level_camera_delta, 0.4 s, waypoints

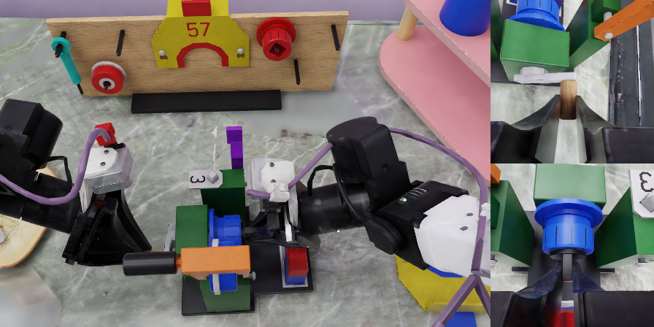R 7 599 247, -91 43 0, -5 -10 99, 10. L -138 568 210, 88 45 -13, 4 -35 -94, 19. Camera 706, -1 86 51, 100 1 0

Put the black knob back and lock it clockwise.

R501500500501500501490 L501505498501501502489
